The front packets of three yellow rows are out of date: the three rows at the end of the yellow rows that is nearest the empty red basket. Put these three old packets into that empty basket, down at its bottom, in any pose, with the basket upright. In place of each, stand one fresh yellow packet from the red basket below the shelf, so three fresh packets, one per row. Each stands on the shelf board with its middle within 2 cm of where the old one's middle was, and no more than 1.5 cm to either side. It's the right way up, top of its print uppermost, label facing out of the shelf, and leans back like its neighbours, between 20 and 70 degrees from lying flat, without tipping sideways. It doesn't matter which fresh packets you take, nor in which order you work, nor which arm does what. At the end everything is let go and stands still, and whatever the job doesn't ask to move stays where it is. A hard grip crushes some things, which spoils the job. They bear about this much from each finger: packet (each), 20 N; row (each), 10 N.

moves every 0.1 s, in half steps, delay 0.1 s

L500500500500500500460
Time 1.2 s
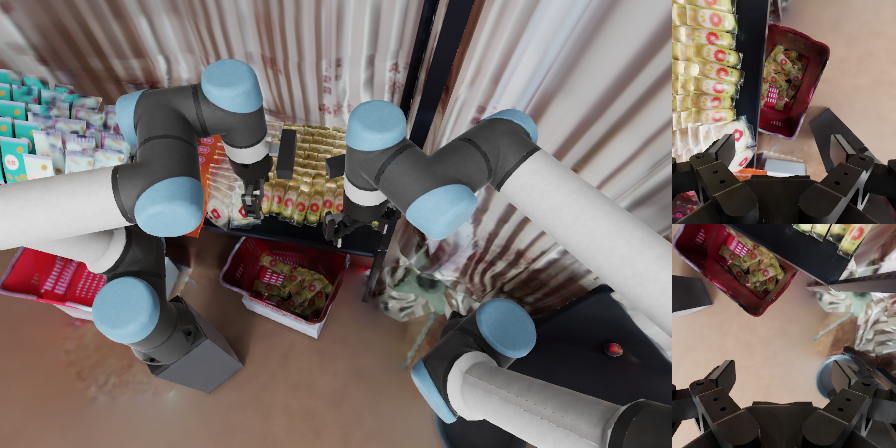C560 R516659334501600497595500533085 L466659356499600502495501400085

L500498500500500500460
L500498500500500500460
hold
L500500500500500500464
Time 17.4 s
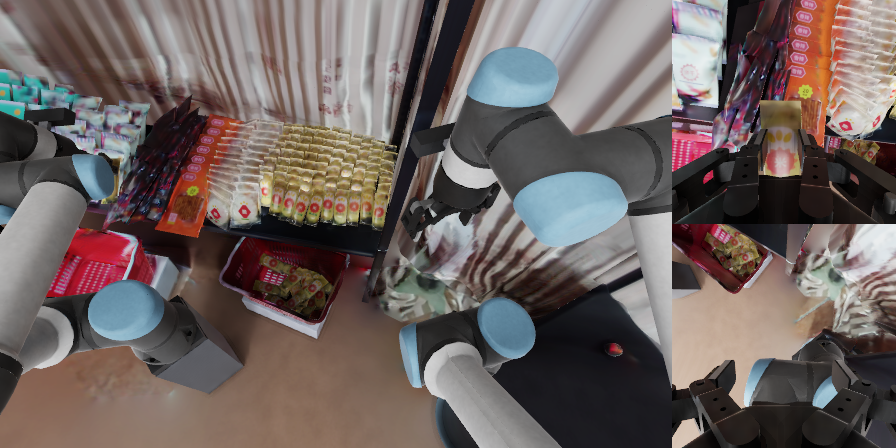C560 R547633324501600497595500533085 L368672382518591538598483494027

L365476336506484505500
L387476338508486506500
L408476344508486506500
L429478355508486506500
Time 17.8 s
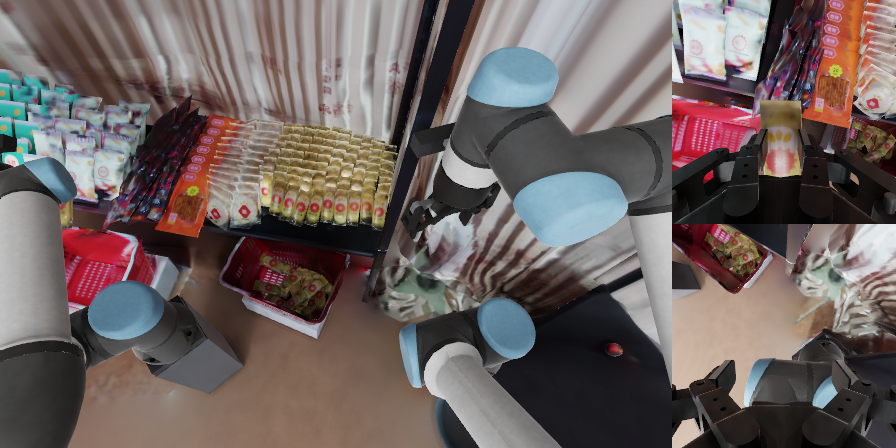C560 R547633324501600497595500533085 L350669363513590541599486500027

L446480370508488506500
L462482389506490505500
L472486412504492504500
L482490437503494504500
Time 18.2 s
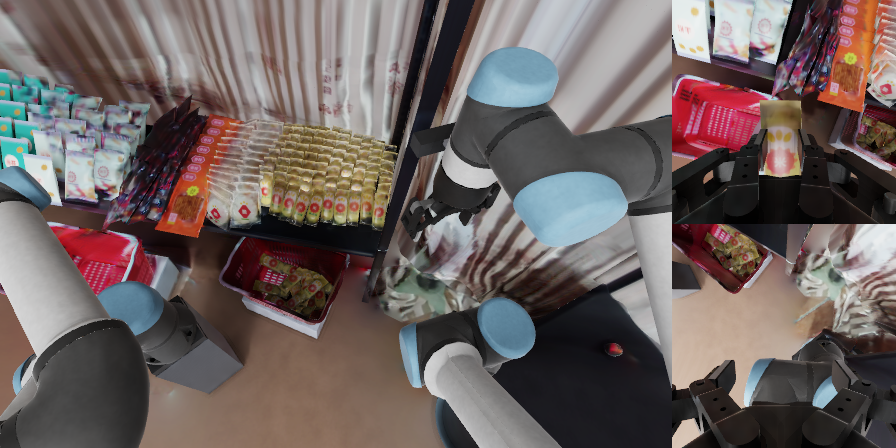C560 R547633324501600497595500533085 L343667347509589545599488504027

L489494459
L494496477
L497498487
L498500495
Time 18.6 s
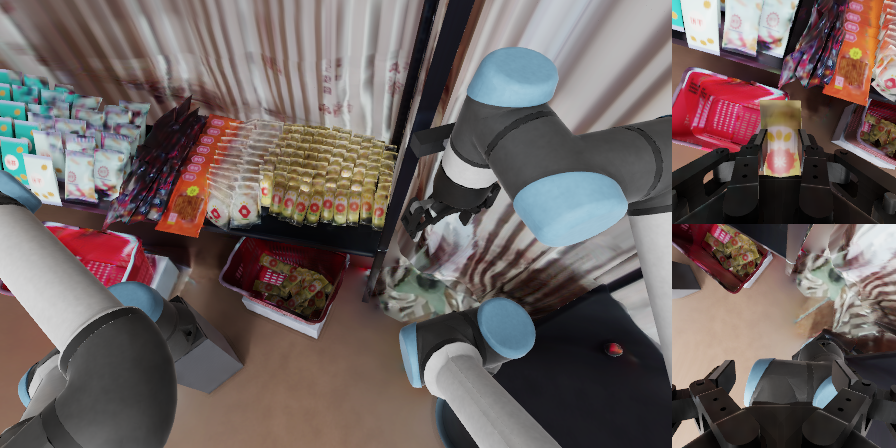C560 R547633324501600497595500533085 L341666341507589546599489506027

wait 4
L498502504
L489504508
L477510520497500496500
L460520531496500494500
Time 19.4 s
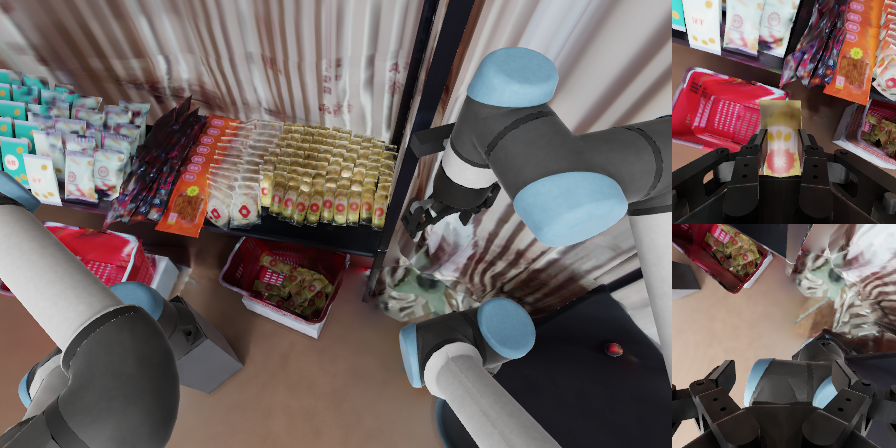C560 R547633324501600497595500533085 L341666341506589546599489506027

L442532545493500492500
L425546556491500491500
L408564568487502489500
L393584579487502487500
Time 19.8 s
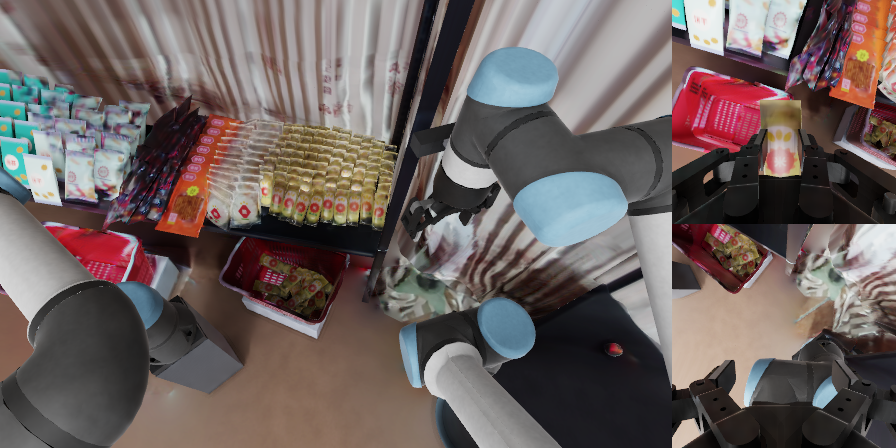C560 R547633324501600497595500533085 L335669345509590544599487507027

L385606588485502486500
L376632595483502485500
L376658596481502484500
L376686596479502483500
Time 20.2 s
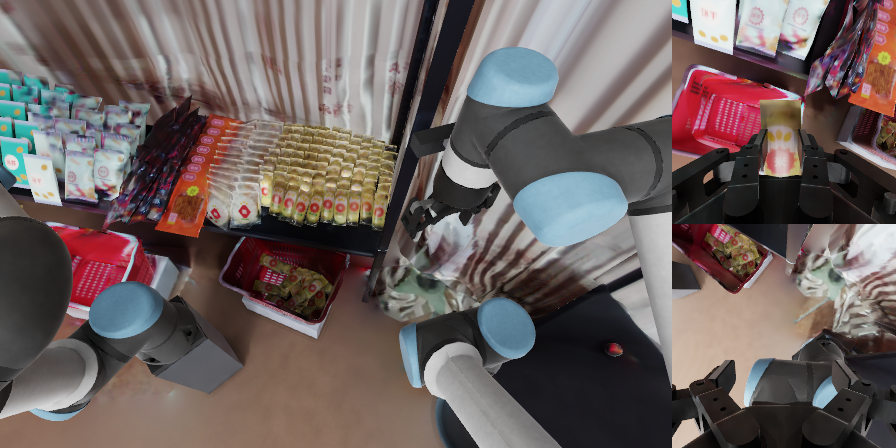C560 R547633324501600497595500533085 L321680355515591538598481507027

L381714595479502480500
L411674570483502485500
L420694565483502485500
L431716557483504485500
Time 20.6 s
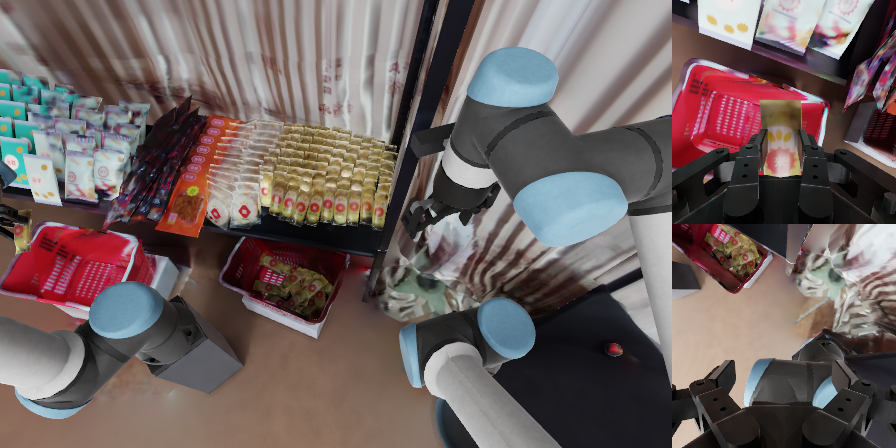C560 R547633324501600497595500533085 L308700365521593531597475508027

L437750554481504484500
L453706539486504488500
L464724531484504487500
L478740522484502487500
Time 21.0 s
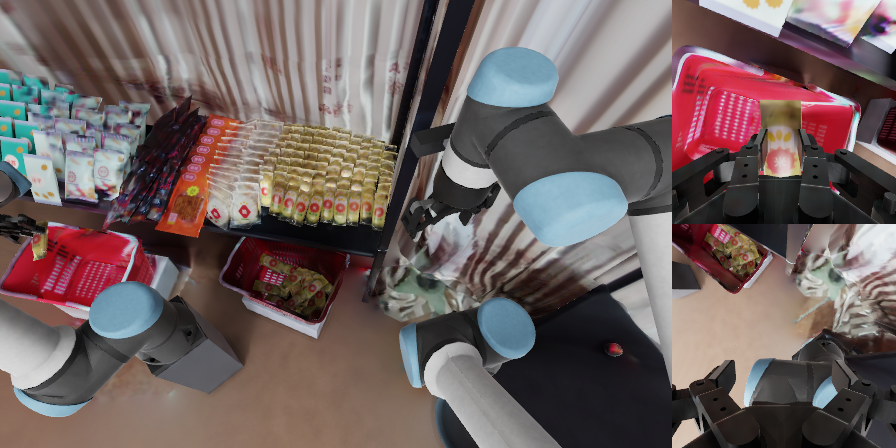C560 R547633324501600497595500533085 L299728372528593524595469509027

L488766514483502485500
L496714507486502488500
L508722497486502488500
L519722489486504488500
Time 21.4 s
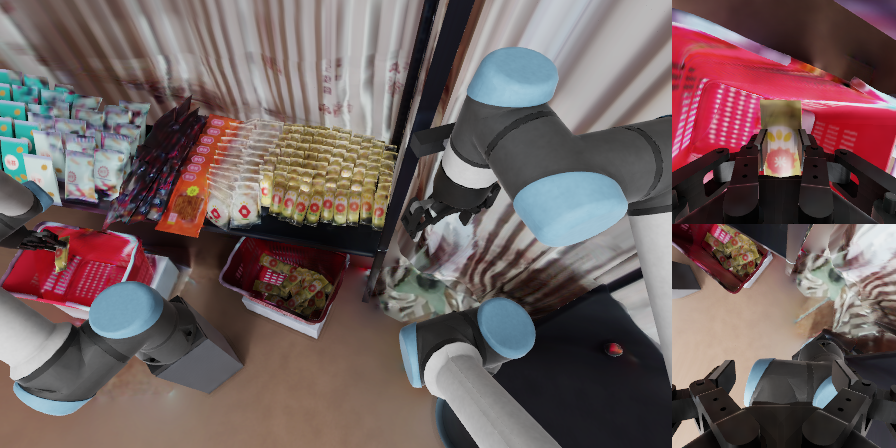C560 R547633324501600497595500533085 L297756374533593518593465511027

L529730479484504487500
L537730471486504488500
L543716468486504488500
L544688466487502489500
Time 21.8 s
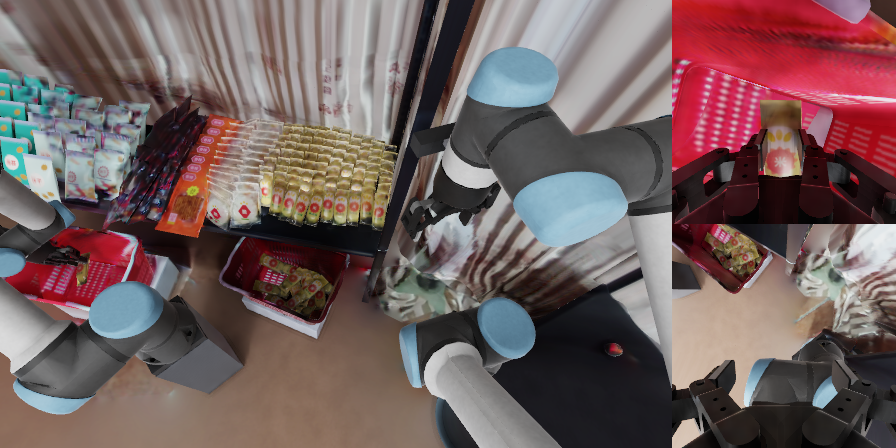C560 R547633324501600497595500533085 L299782372538592513591461512027

L542654470490502493500
L535612475492502494500
L524572483495502497500
L516544490
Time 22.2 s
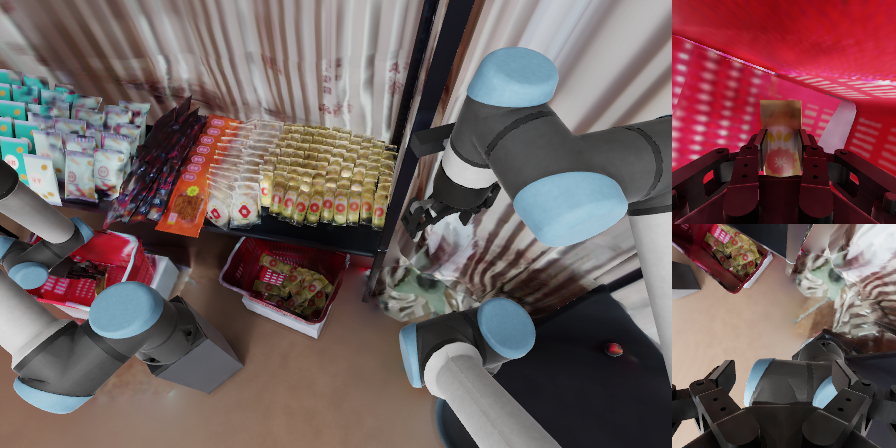C560 R547633324501600497595500533085 L303801368541591509590458513027

L510524494
L508514497
L505508498
L504506500
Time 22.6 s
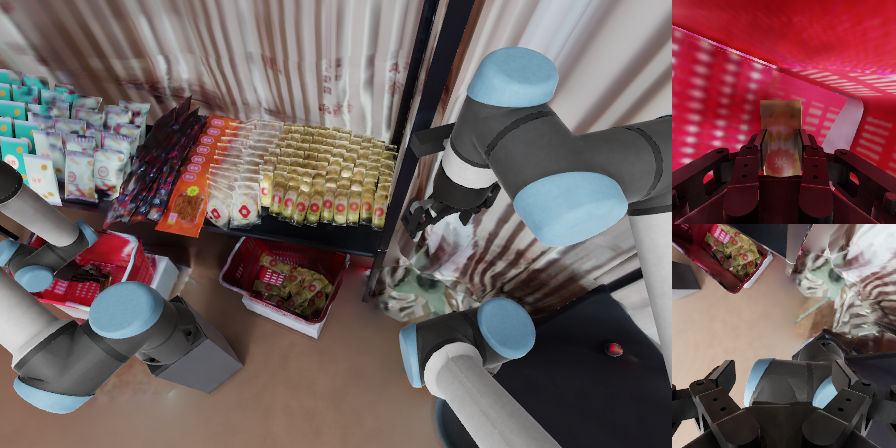C560 R547633324501600497595500533085 L304804367541591508590458513027

L504506500
L503504499
hold
hold
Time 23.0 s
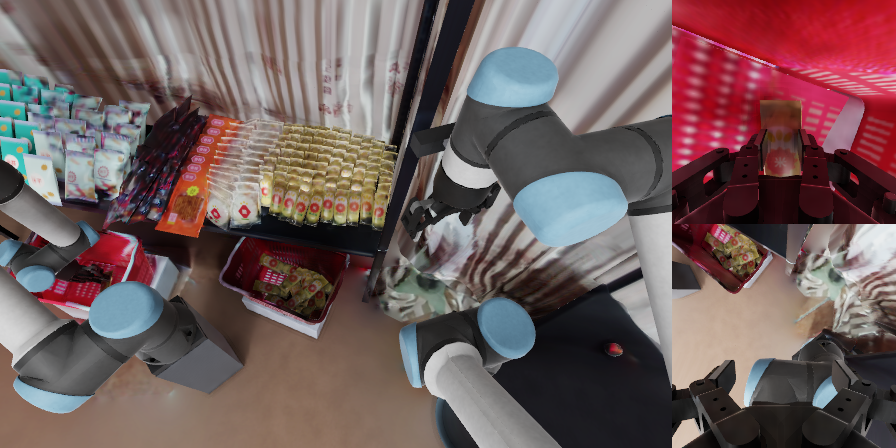C560 R547633324501600497595500533085 L305805367541591507590458513027

hold
hold
L499498502501500498511
L499496502501500498511
L492476503501500498511
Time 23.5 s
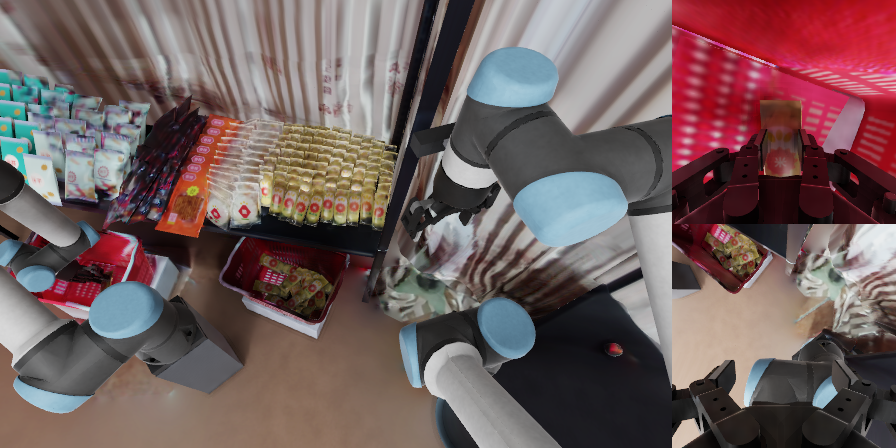C560 R547633324501600497595500533085 L305805367542591507590458512027

L485454504500500500511
L502420483506498496505
L521390463513496493500
L552374445519496489500
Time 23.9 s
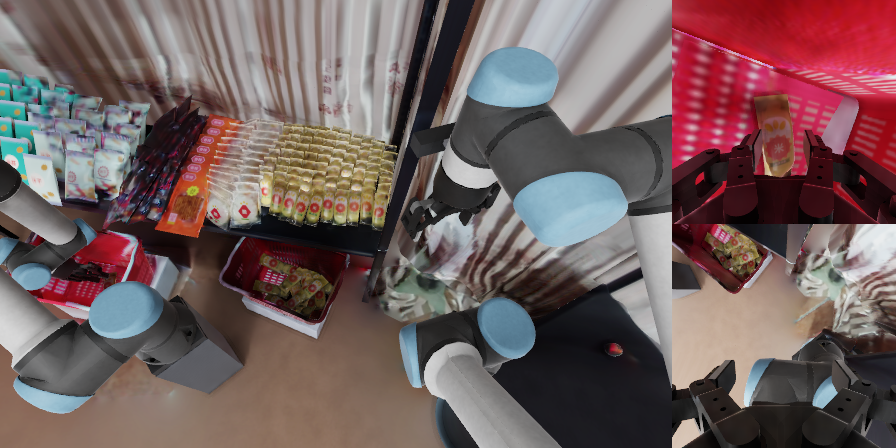C560 R547633324501600497595500533085 L304801367542590508589457512038

L577364436521496488500
L598360437523498489500
L580392453520498492500
L588392459519500494500
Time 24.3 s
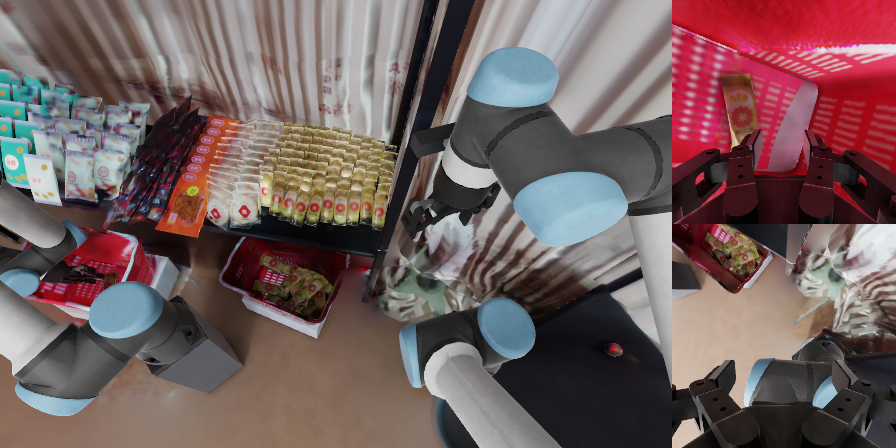C560 R547633324501600497595500533085 L312786360547587515587452510038

L594388469518500496500
L606378472517502497500
L615368480516504499500
L623362486515508501500
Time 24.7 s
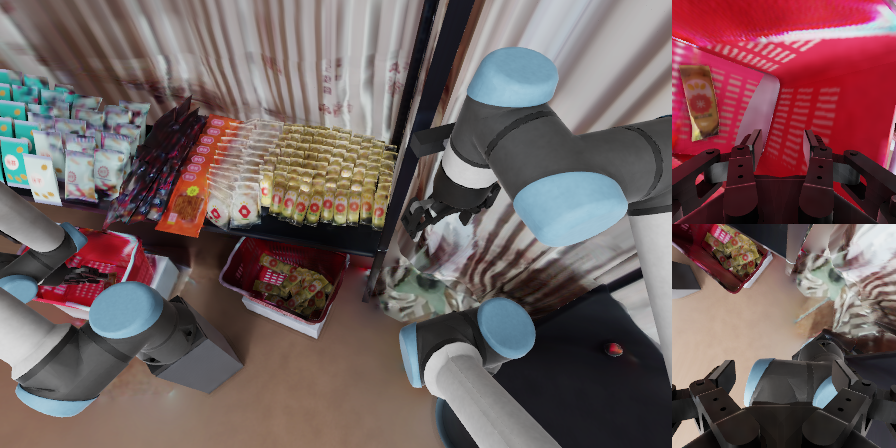C560 R547633324501600497595500533085 L324773356549585521586449506038

L596394492511506501500
L599394498508508502500
L604392503507510504500
L616384509505514507500
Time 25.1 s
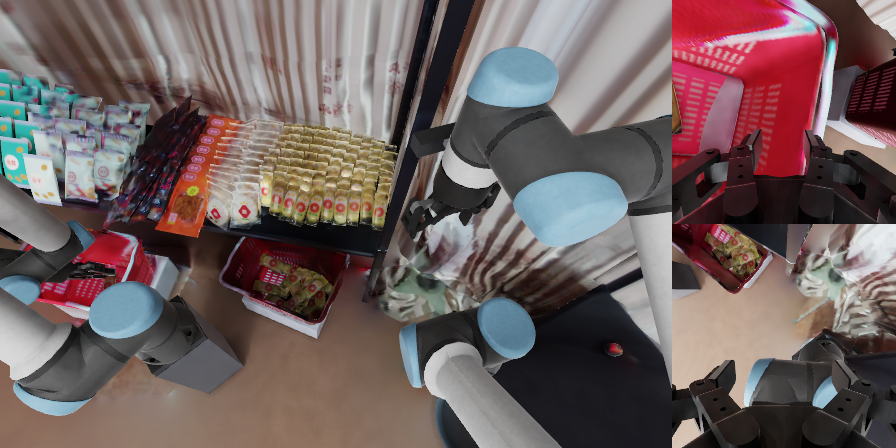C560 R547633324501600497595500533085 L337759355549584524586449501038

L627376514504518511500
L601404513502514510500
L604404516500518513500
L608404521498520517500
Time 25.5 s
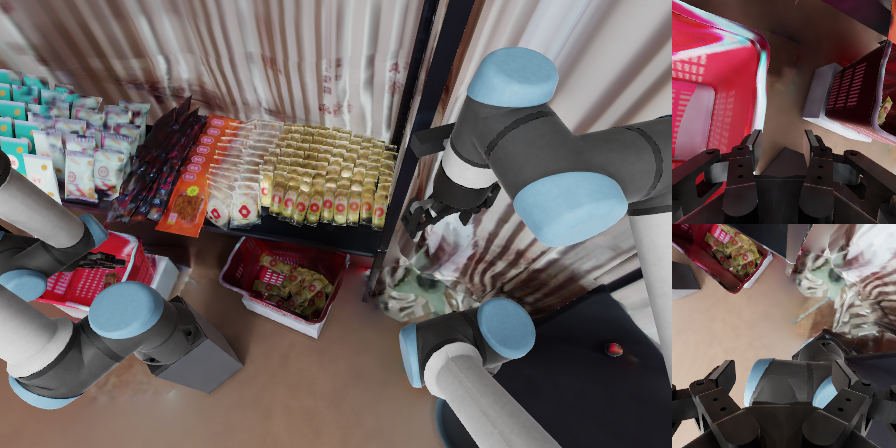C560 R547633324501600497595500533085 L350745357548585522588452495038

L618396532497522523500
L627390541497524528500
L630386549500524531500
L631386556504524536500
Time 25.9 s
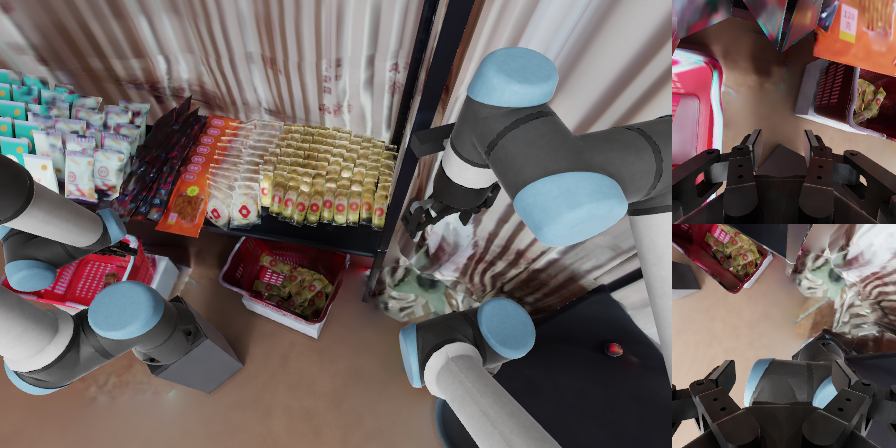C560 R547633324501600497595500533085 L363733361542589517591460488038

L599414543504518527500
L599412548510516525500
L600410550514514525500
L609398555520512523500
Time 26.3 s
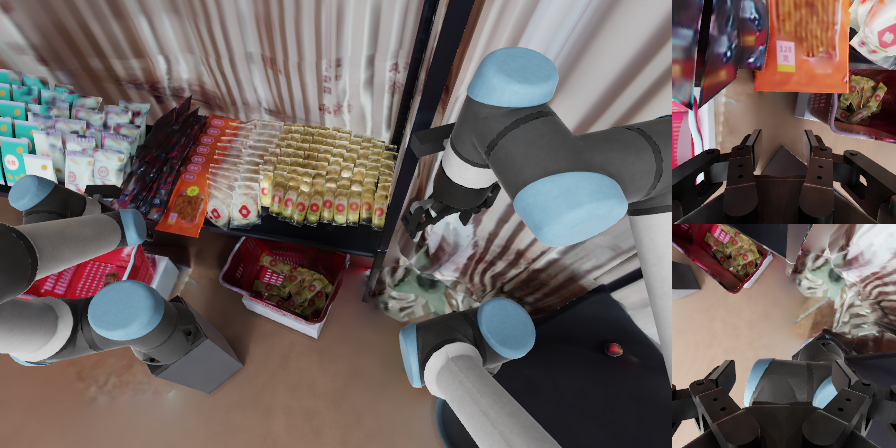C560 R547633324501600497595500533085 L377721368532594516594472479038

L619386557524510523500
L623378553528508516500
L595404539523506512500
L597400535526506506500
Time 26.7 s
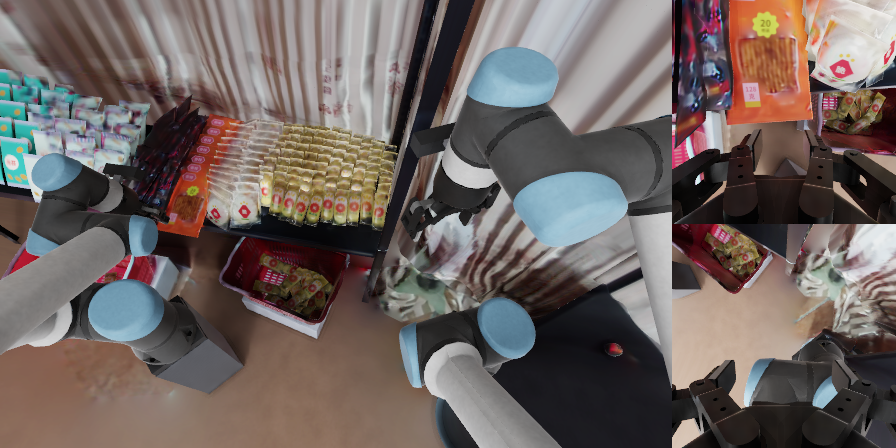C560 R547633324501600497595500533085 L390708374524595522595483473038

L600394528528504503500
L608380525530504497500
L602382520530502495500
L594390514527502491500
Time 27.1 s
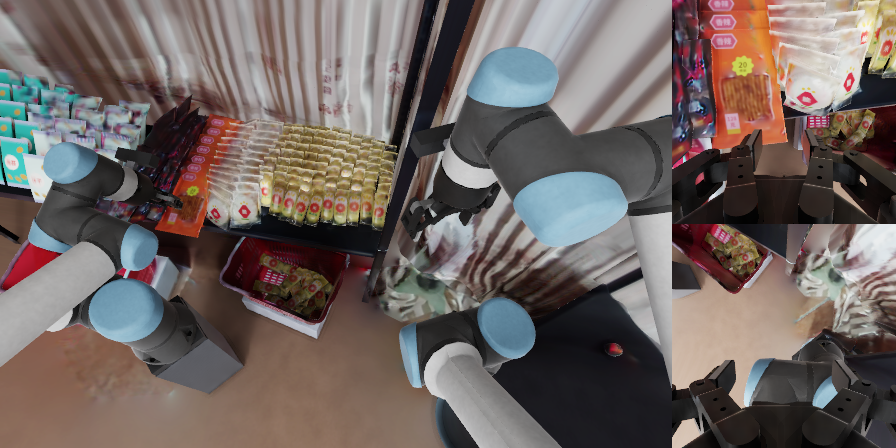C560 R547633324501600497595500533085 L401697378522593531594488470038

L566418506520500492500
L543446504513500493500
L522468500508500497500
L511484501
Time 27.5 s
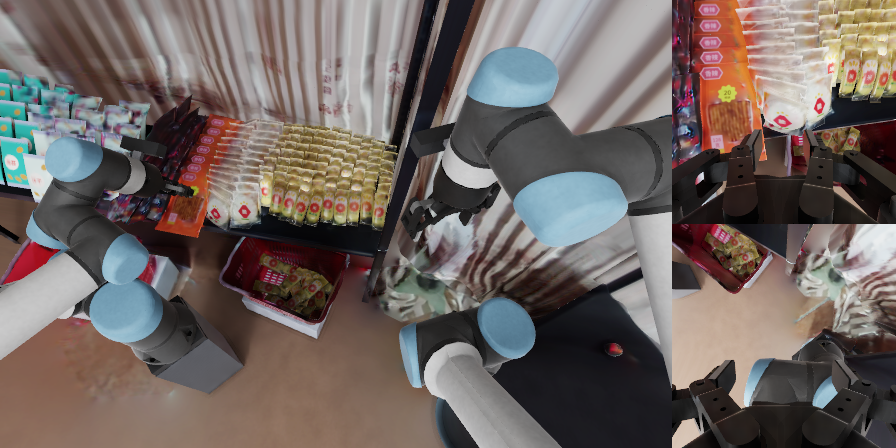C560 R547633324501600497595500533085 L411685379525588540594488468038

L504492500
L502494501
hold
hold
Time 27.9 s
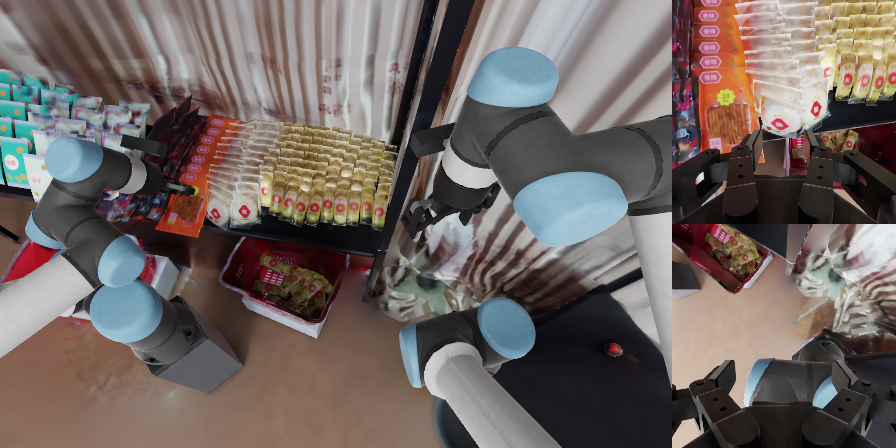C560 R547633324501600497595500533085 L412684380525588541594488468038

hold
hold
L504502504
L517506515
L539512533
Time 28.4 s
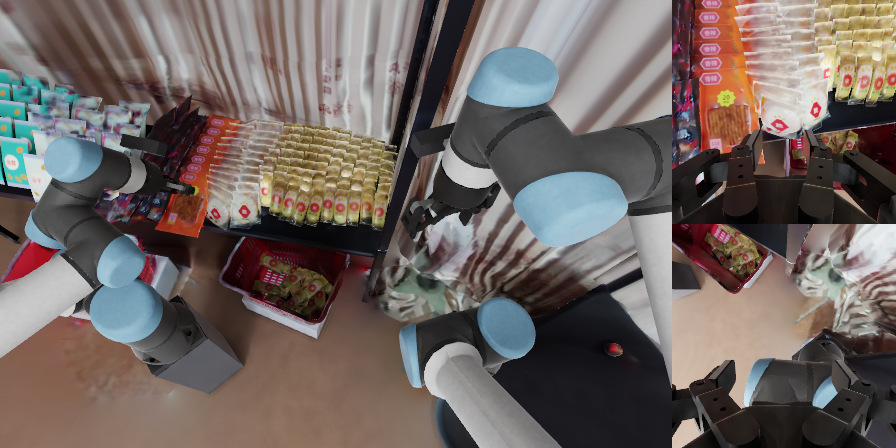C560 R547633324501600497595500533085 L413683380525587541594488468038

L566522551
L596534568501502503500
L623548580
L647564585504504504500
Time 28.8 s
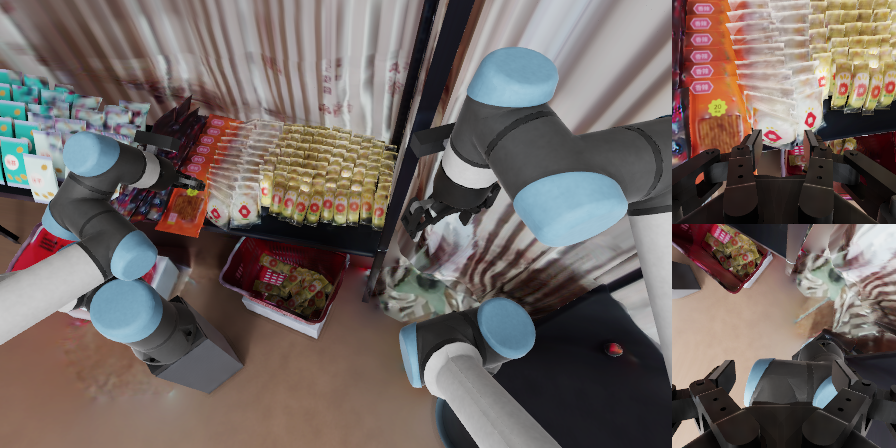C560 R547633324501600497595500533085 L418685384525587541594488467038

L667580582505504503500
L679596572507504504500
L685608559508504502500
L682618542508504502500
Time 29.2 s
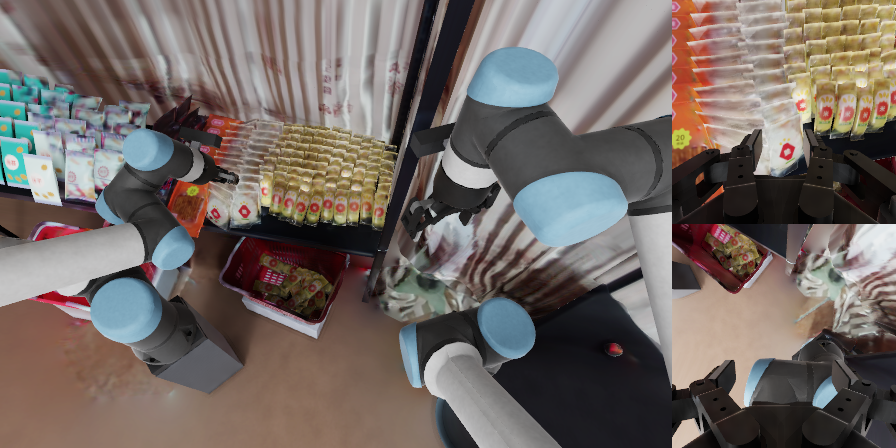C560 R547633324501600497595500533085 L438693395524587543593491466038

L673622526506502501500
L656622511507502499500
L632612499507502499500
L605598492505502498500
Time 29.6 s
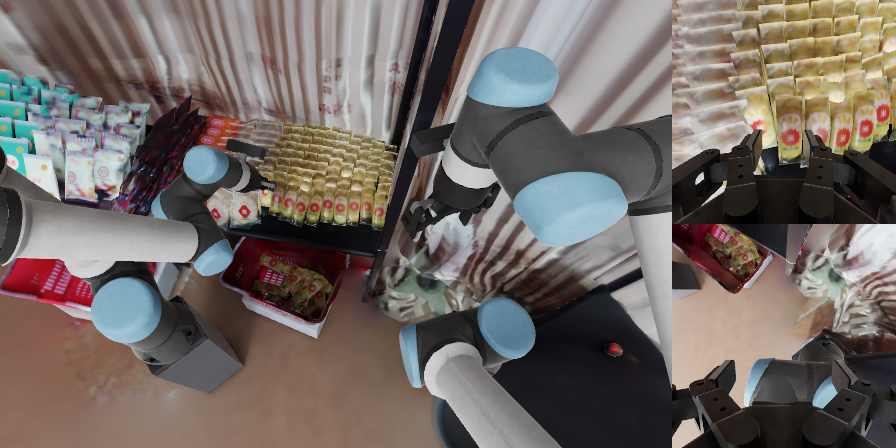C560 R547633324501600497595500533085 L459707400525586545593492464038

L574574490
L547550492
L528530494
L513518496
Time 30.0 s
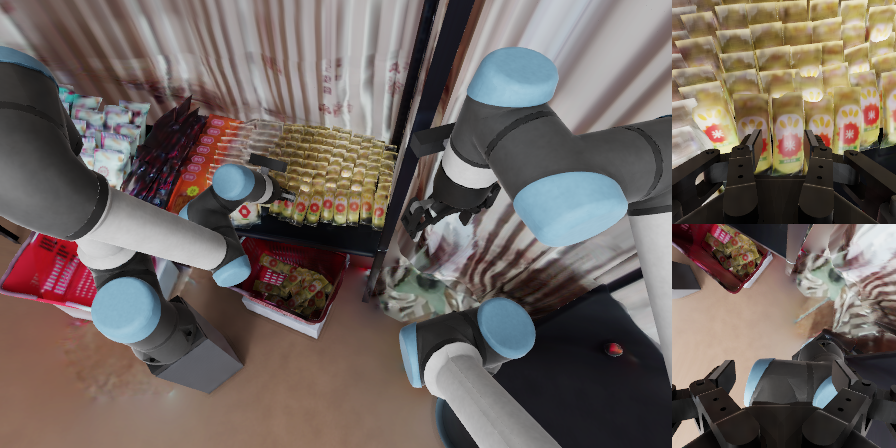C560 R547633324501600497595500533085 L469716399526585547593492464038

L505510498
L503506499
L500506500
L500504500
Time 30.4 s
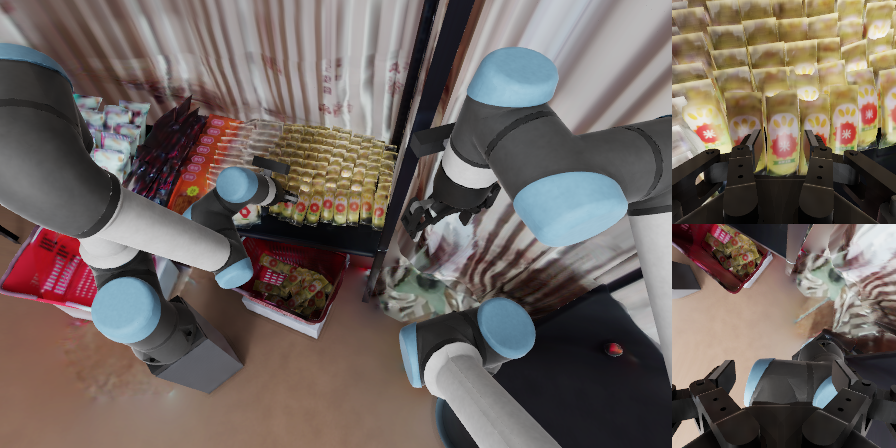C560 R547633324501600497595500533085 L471718398526584547593492463038

hold
hold
hold
hold
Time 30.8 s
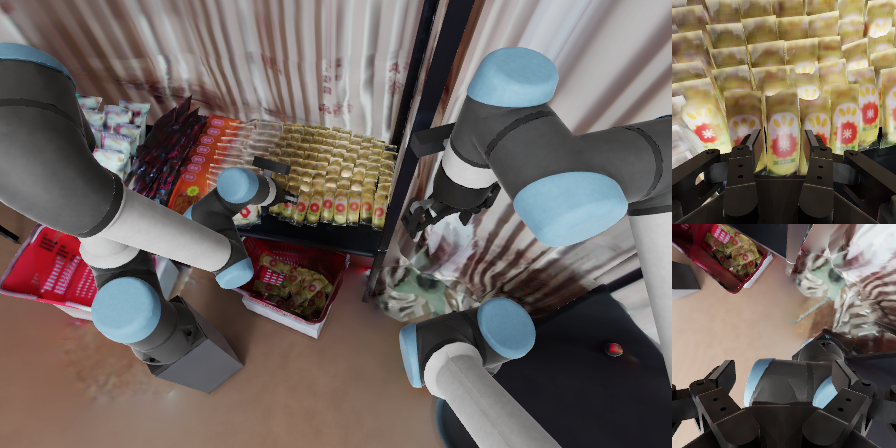C560 R547633324501600497595500533085 L471718398526585547593492463038

hold
L501504503
L503508504
L504512506
L504512506
L503512508
L503512508
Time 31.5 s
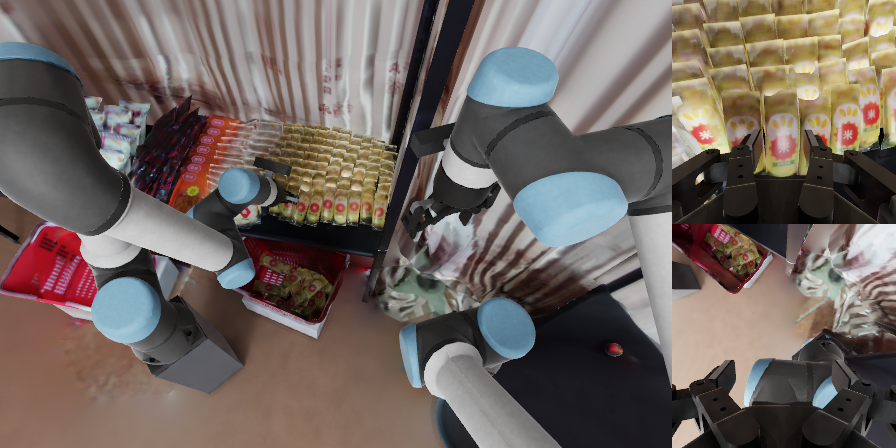C560 R547633324501600497595500533085 L472719399526584547593492463038

L503512508
L501512507
L501510507
L501510507
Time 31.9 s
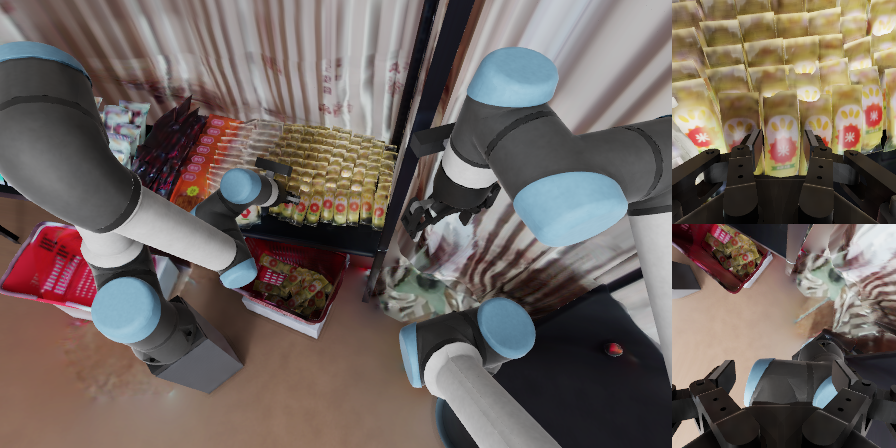C560 R547633324501600497595500533085 L472721400526584547593492463038

L502508505
L502508505
L500508504
L500508504
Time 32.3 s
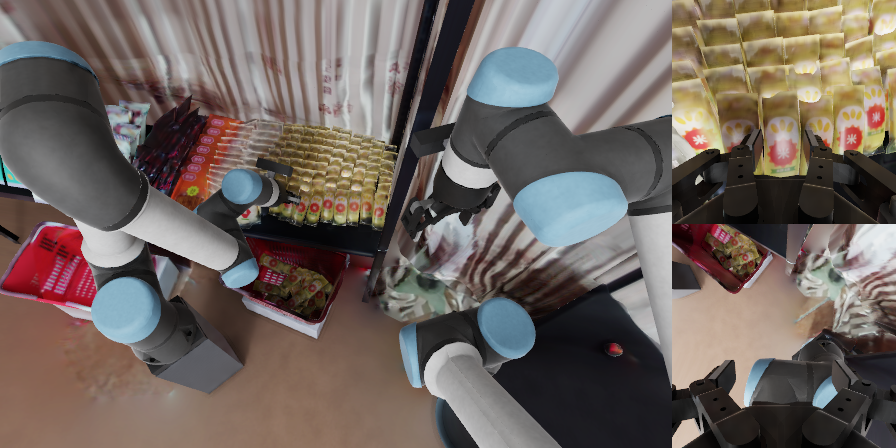C560 R547633324501600497595500533085 L472722400526584547593492463038

L500508504
L500508504
L500508504
L500508504
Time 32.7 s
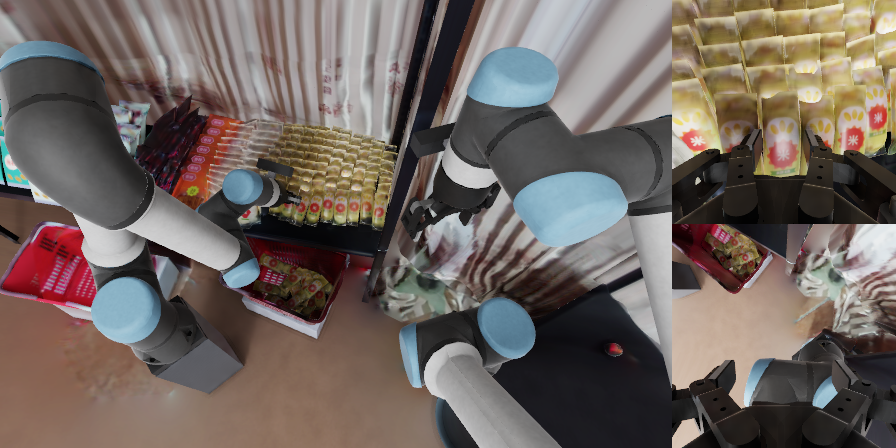C560 R547633324501600497595500533085 L473723401526584547593492463038

L502508505
L502508505
L500506504
L498506504
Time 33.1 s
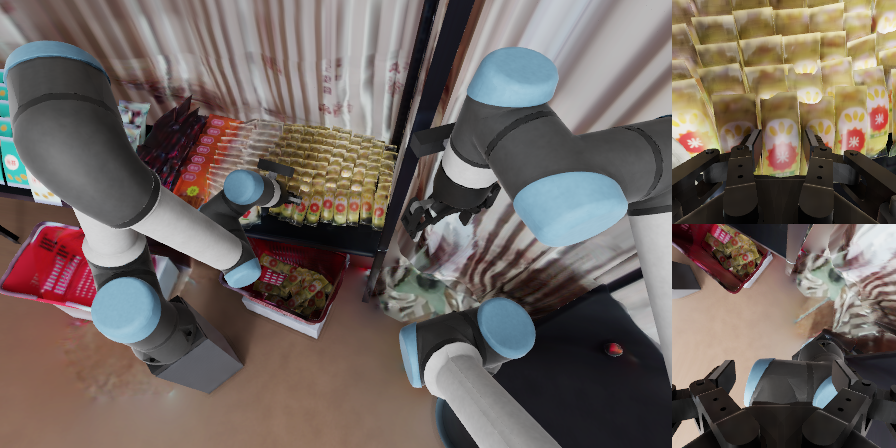C560 R547633324501600497595500533085 L473723401526584547593492463038

L498504504
L496502503
hold
hold
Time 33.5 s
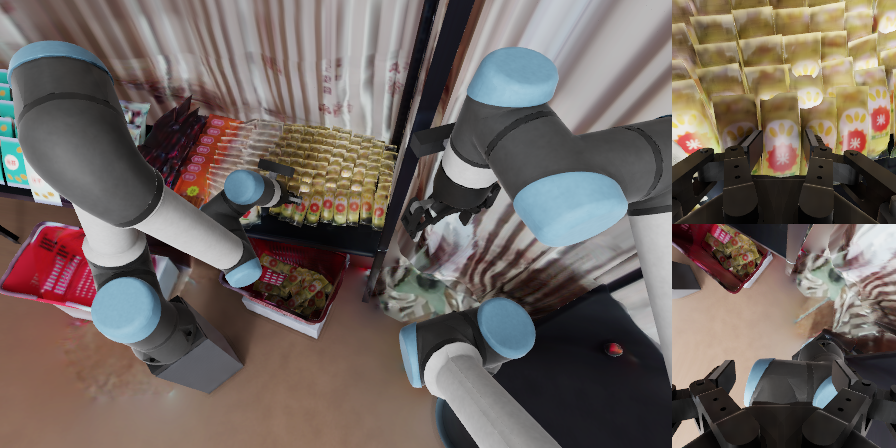C560 R547633324501600497595500533085 L473724401526584547593492463038

L497500501500500500493
L498498499500500500493
L500500500500500500493
hold
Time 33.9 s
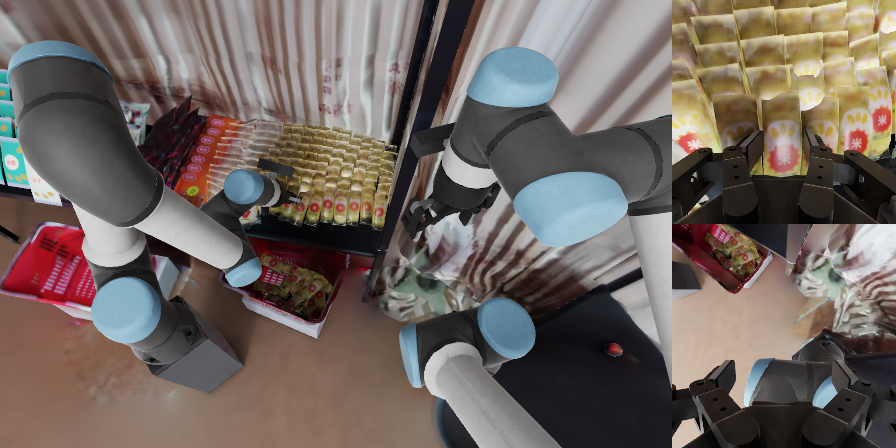C560 R547633324501600497595500533085 L473724402526584547593492463036

hold
hold
hold
hold
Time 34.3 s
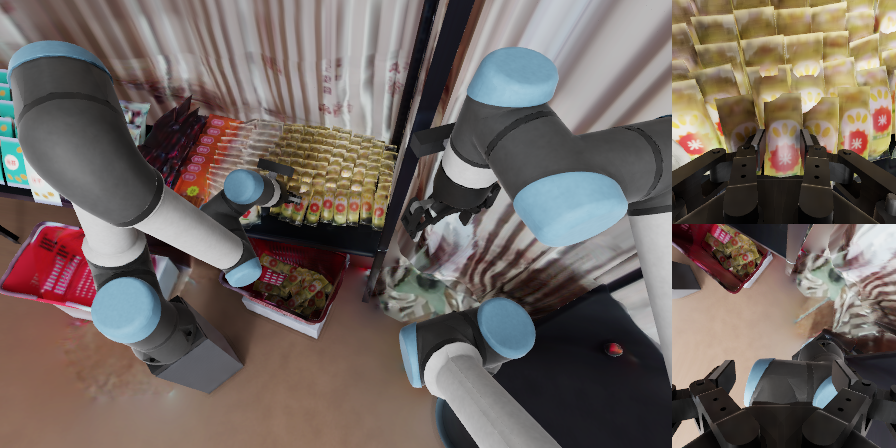C560 R547633324501600497595500533085 L473724402526584547593492463031

L500500500500500500507
L500498500500500500507
L500500500500500500507
L500500500500500500507
hold
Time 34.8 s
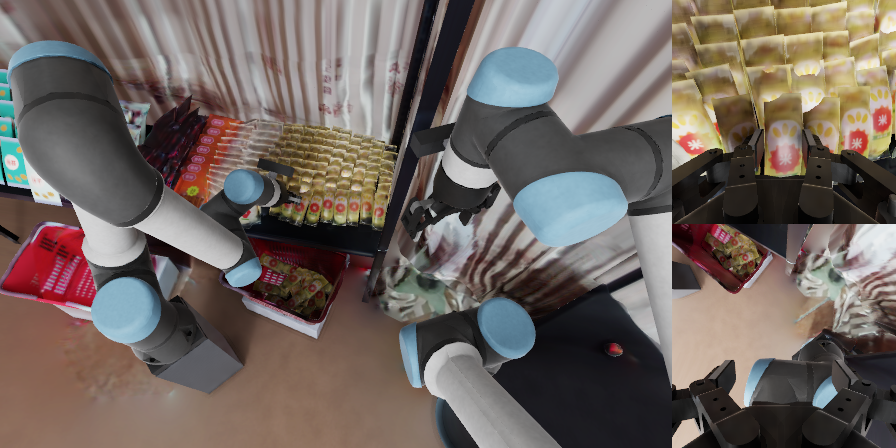C560 R547633324501600497595500533085 L473724402526585547593492463036

hold
hold
hold
L500498500500500500493
L500498500500500500493
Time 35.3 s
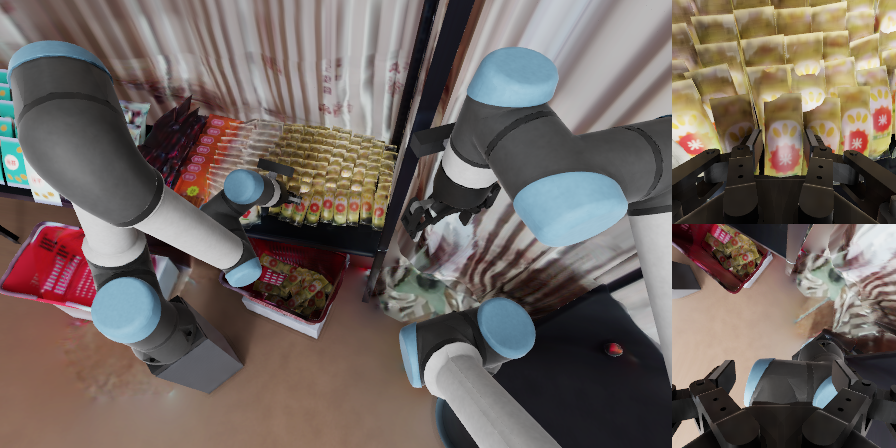C560 R547633324501600497595500533085 L473724402526585547593492463038

L500498500500500500493
L500500500
hold
hold
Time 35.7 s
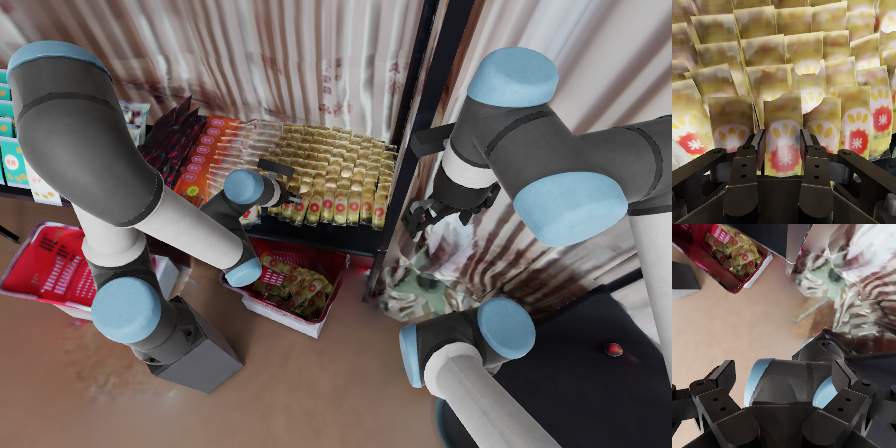C560 R547633324501600497595500533085 L473724402526585547593492463031

hold
hold
L496480491
L491460482
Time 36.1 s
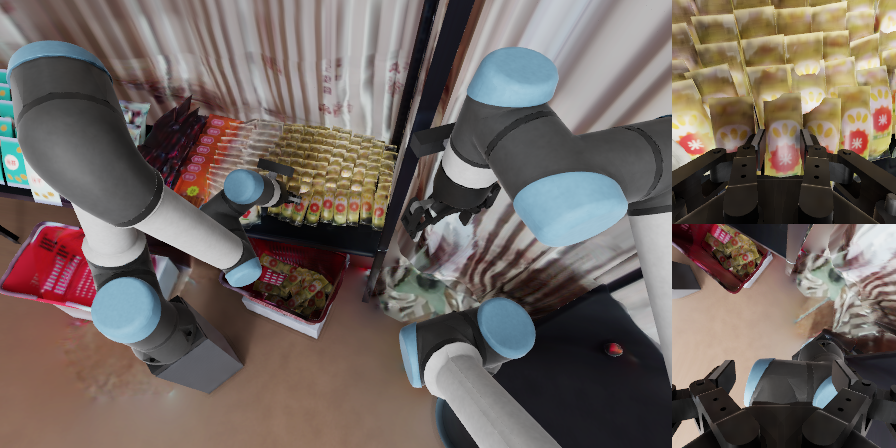C560 R547633324501600497595500533085 L473724402526585547593492463031

L466426474494500499500
L442396469487498500500
L411382473477498497500
L386378478469496495500
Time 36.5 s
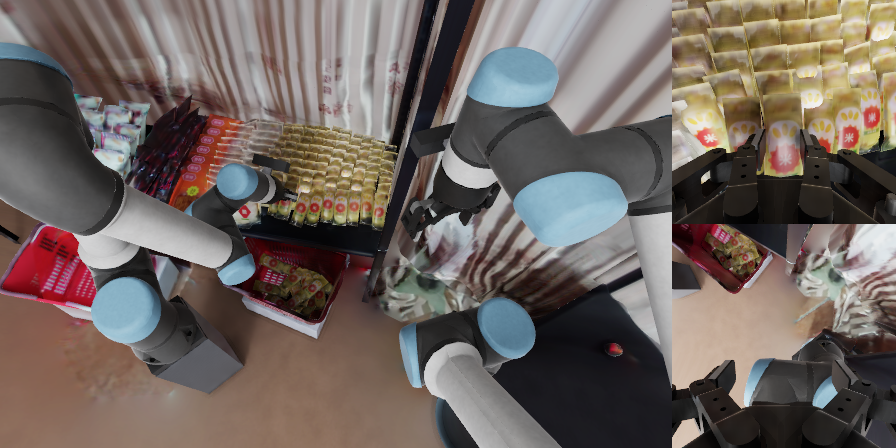C560 R547633324501600497595500533085 L470716399526585545593491464031

L367378485466496492500
L394408489472496493500
L388406491475496492500
L386404490478496491500
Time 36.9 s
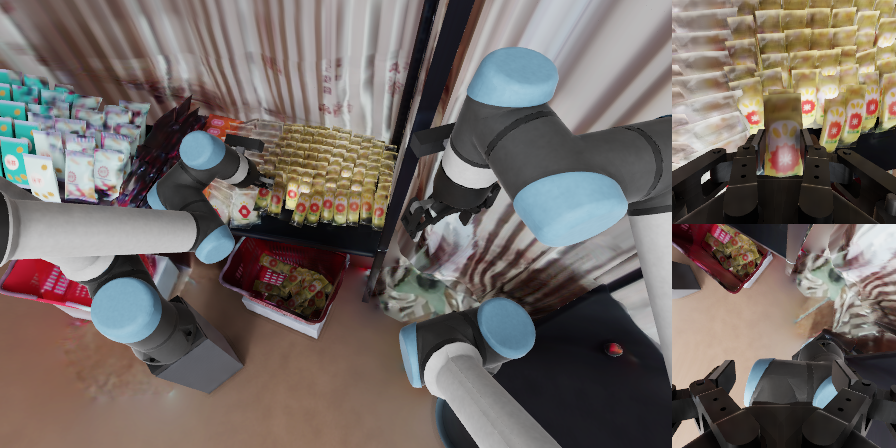C560 R547633324501600497595500533085 L456702398527590534593485467031

L376394489480496490500
L381398487484496492500
L390406487489496495500
L422432490493498496500
